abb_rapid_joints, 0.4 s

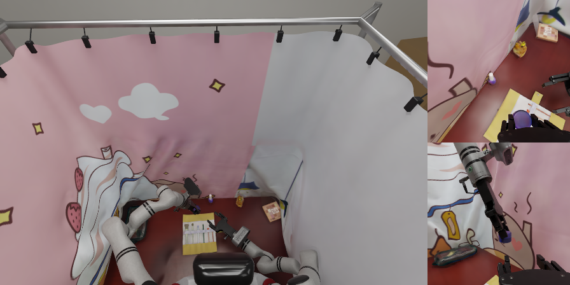R joints 24 102 -165 -70 -115 43 160, 378 23 171, 67 74 -8, 74 -67 -1, 52. L joints -58 -76 123 82 98 70 -172, 420 112 206, 22 -31 -93, -82 -57 0, 34. Camera -56 33 1316, 64 -2 -77, -3 -100 0
T_ROB_R: MoveAbsJ [24.2,102.2,-165.3,-69.7,-114.8,43.4,160.3], vmax, fine, tool0;
T_ROB_R: g_MoveTo 52.4;
T_ROB_L: MoveAbsJ [-57.5,-75.6,123.1,82.0,98.4,70.3,-172.3], vmax, fine, tool0;
T_ROB_L: g_MoveTo 34.1;

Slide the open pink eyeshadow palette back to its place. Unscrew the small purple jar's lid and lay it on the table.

T_ROB_R: MoveAbsJ [33.0,117.0,-160.1,-49.8,-122.5,45.6,170.4], vmax, fine, tool0;
T_ROB_R: g_MoveTo 44.5;
T_ROB_L: g_MoveTo 24.1;
